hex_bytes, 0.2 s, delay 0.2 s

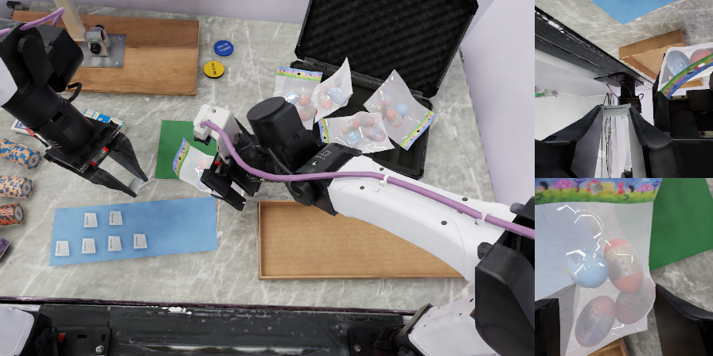R -26 606 272, -73 63 26, 32 -1 95, 68. L -158 526 220, 43 88 -21, 51 -4 86, 25. Camera 707, 8 91 41, 100 -9 0

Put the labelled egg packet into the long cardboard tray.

79D7417828597EF7B64B07188BA8648177FA7F4C5F
